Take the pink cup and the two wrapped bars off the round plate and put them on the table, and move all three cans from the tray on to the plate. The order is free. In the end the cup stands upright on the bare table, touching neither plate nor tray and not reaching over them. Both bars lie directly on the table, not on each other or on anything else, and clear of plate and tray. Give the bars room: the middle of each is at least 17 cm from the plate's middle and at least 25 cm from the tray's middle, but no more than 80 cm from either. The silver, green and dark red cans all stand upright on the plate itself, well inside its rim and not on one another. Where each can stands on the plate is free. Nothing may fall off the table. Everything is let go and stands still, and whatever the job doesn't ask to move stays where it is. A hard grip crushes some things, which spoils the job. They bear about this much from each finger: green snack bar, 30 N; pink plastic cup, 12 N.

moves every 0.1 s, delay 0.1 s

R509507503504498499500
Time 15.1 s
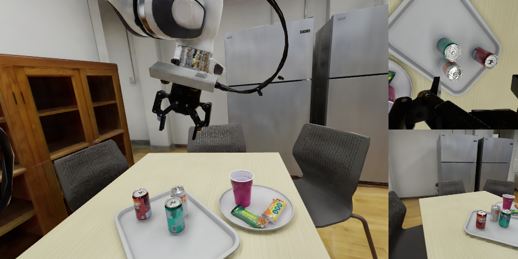C514 R486541373469594512407467517087e432441279

R518515506508496498500
R535530512516493497500
R549543517522491496500
R560553519526489495500
R567558520527487493500
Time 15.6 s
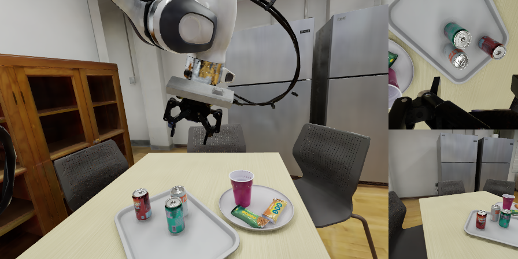C514 R494548377470592525406468505087e434442283

R571560521527487492500
R574560523527486491500
R577559526527486490500
R579559528528485490500
R575558529528484492500
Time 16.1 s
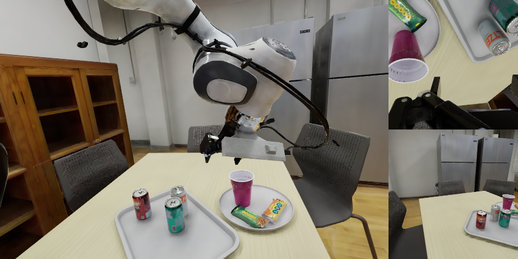C514 R517568384471580553404478481087e447450304

R573557530528484493500
R564549528525486494500
R556542526522488495500
R541529522517491496500
R531518519513493497500
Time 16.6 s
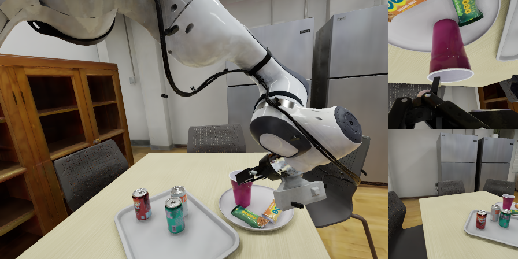C514 R538588390468564570407494463087e468469319

R520507515509495498500
R512499511506496499500
R507496508505497499500
R505495506504498499500
R504496504504499500500
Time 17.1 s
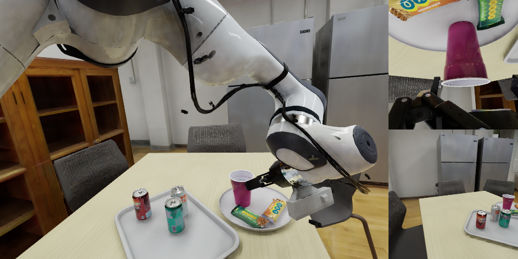C514 R544592394466560573409498459087e475478321

R503497503503499500500
R503498502503499500500
R502499501
hold
hold
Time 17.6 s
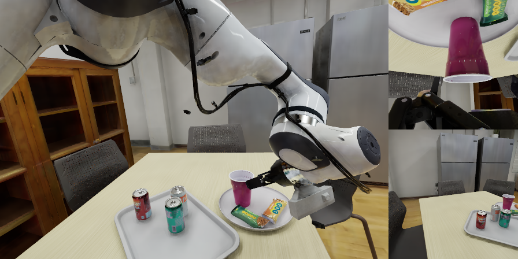C514 R545591394465558574409500458087e476479321

hold
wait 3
R498509506
R496518513
R494529522
R493538528
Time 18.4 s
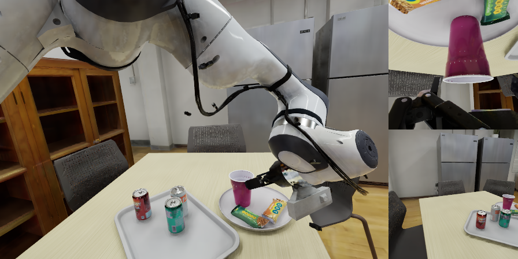C514 R543592396464556575410500457087e476480321

R497533522
R497531522497501498500
R498527522497501498500
R500519517497501497500
R498519517497501497500
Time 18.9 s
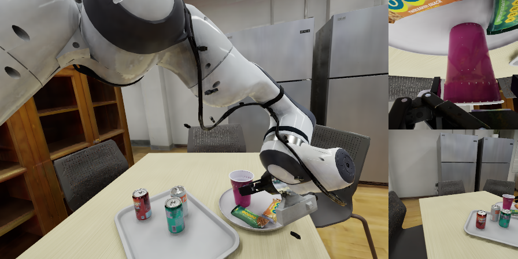C514 R540602405463555575410498457087e478487325

R497518516497501497500
R497518516498502497500
R499515512497502497500
R499514510497501497500
R499513509497501497500
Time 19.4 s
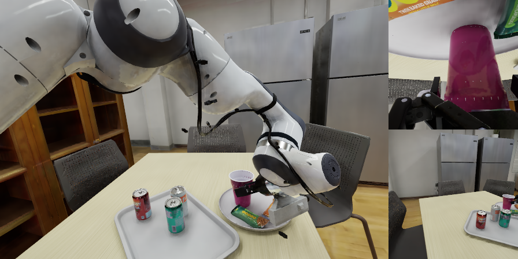C514 R537606410463555575410499457087e478490328

R499512509497501498500
R499512508497502498500
R499513508497502498500
R499513508497502497500
R499512508497502497500
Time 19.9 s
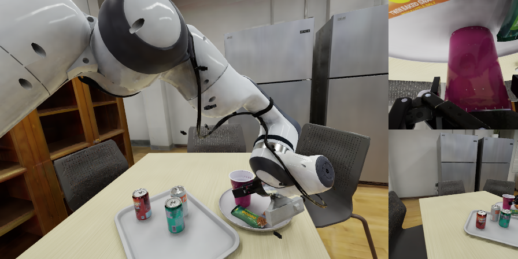C514 R536608413463555575410499457087e477492329

R500510506497501497500
R501508503497501497500
R503507502497501497500
R503506501497501497500
R503506501497501497500
R503507500497501497500
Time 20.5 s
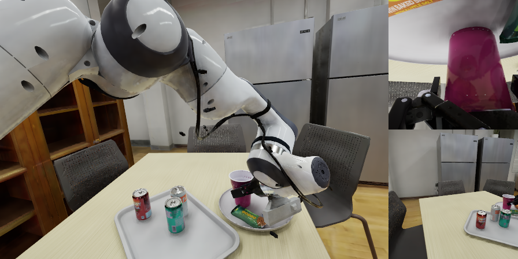C514 R535610414463555575410499457087e477493330

R501506500498501498500
R500504500
R500502500
hold
hold
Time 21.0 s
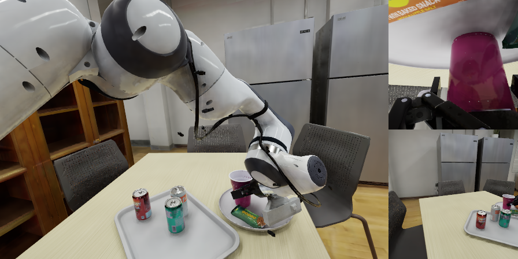C514 R535611415465557574410500457087e477493331

hold
hold
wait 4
R499499499500500500490
R499499499500500500490
R499493499500500500493
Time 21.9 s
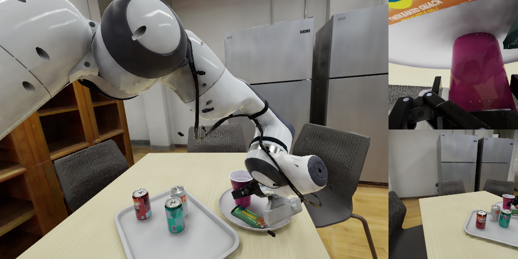C514 R536611414465557574409500458081e477493331

R498488499
R498479500
R498471500
R497455499
R495443497
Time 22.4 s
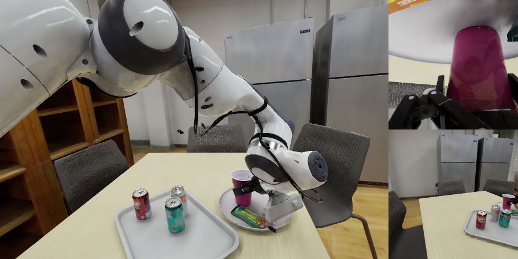C514 R537608415466557575409502458078e476491330

R492453494499500503500
R489467492498499503500
R487483490498499504500
R487493490497499504500
R488497491497499504500
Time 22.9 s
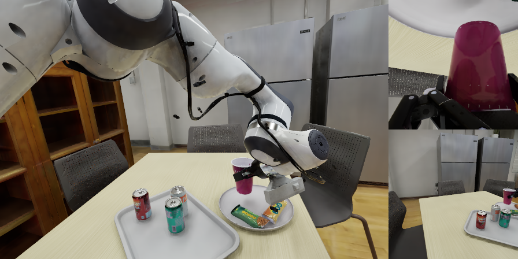C514 R539596416468557576409504459078e473484328

R489496492498498504500
R492494495499499503500
R495493496
R498495498
R499497499
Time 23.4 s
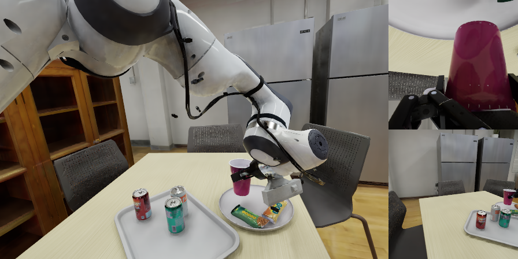C514 R536595414466557574409500458078e472483328

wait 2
R501502501
R502501501
R502501501
R502501501
R502501501
R502501501
R502501501
R502501501
R502501501
R501501501
R501501502
R501501502
R501501502
R501501502
R501501501
R501501501
hold
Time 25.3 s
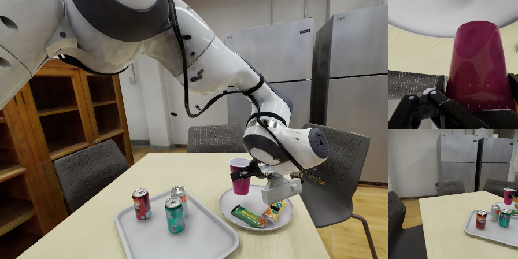C514 R536594414465557574409499458078e472482327

hold
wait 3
R501500512500502500500
R502501524500504500500
R505502548500509500500
R509504567499513500500
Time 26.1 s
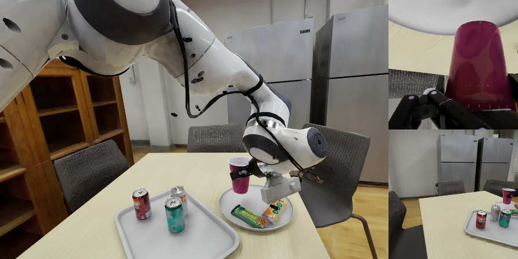C514 R535594417466556575409500458078e472483328

R510506583498517500500
R510508591497518499500
R511513589497518499500
R512517583498518500500
R513527565498515500500
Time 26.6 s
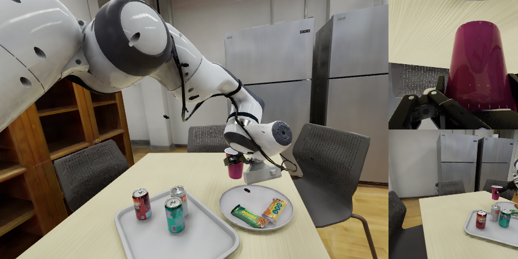C514 R537594446478557580403500474078e469492336

R514536550499513500500
R513540532499509500500
R512539521500507499500
R510533514500505499500
R509525510500505499500
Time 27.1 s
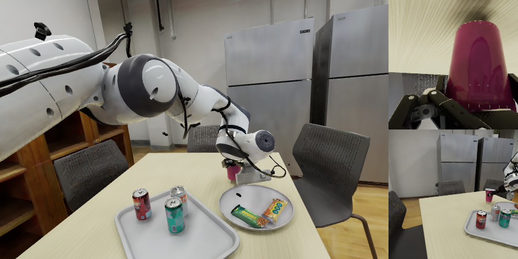C514 R538606460485558580402499483078e469509343

R508517508500504499500
R507512507500504499500
R506507506500504499500
R505504506500504500500
R504502505500504500500
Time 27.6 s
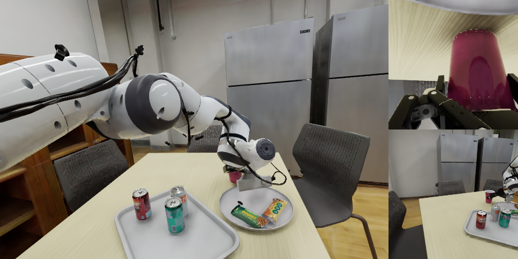C514 R539612461486557581401500483078e470516343

R503501505500504500500
R503501504500504500500
R502501504500504500500
R502502503500503500500
R500502502
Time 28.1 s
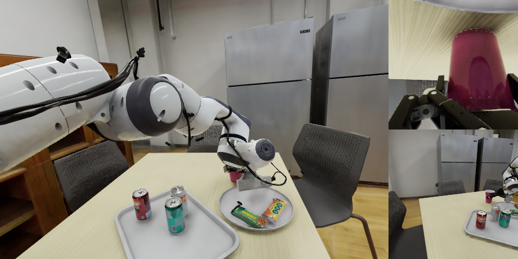C514 R540612461487557581401499485078e470517343

R500502502
hold
hold
hold
hold
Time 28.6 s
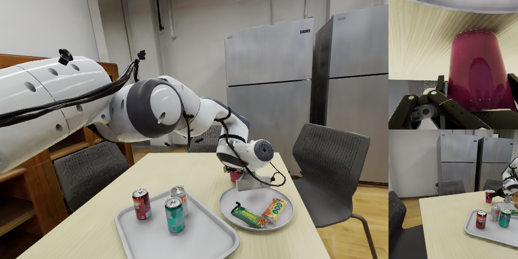C514 R540612462488557581401499486078e469517344

hold
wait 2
R500500498499500499509
R500499498499500499509
R501495490499500500507
R501492482
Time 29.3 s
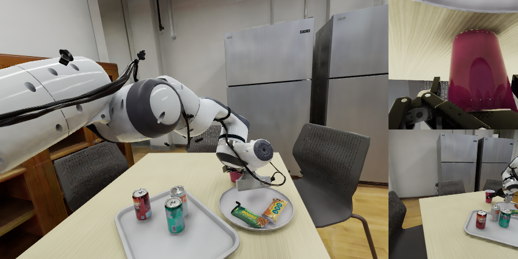C514 R540612462489557581401500486088e469517344

R502487473
R500483466
R499476460
R497470455
R492468446498495499500
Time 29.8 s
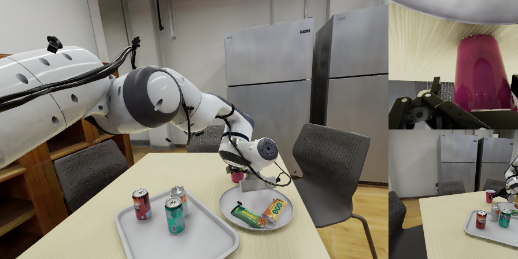C514 R545610455492559580401501489087e470511342

R487467438495491498500
R479476431486485495500
R473485425478480492500
R468493423472476489500
R464497423469476489500
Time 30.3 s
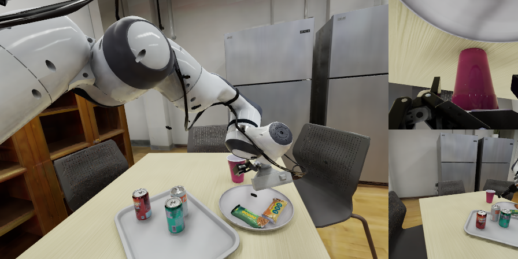C514 R548604435490571570403508478087e468496339

R463500424468476490500
R464502423468477490500
R466502421468477490473
R468503419468478490473
R471502424470480491475
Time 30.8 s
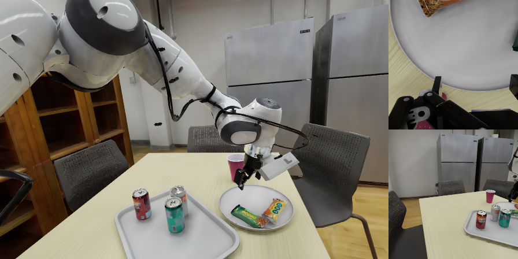C514 R543606411492594533415511448080e458485341

R472502430472482492486
R476501443479486494495
R479500455484489496500
R482499467491494499500
R485498476495497501500
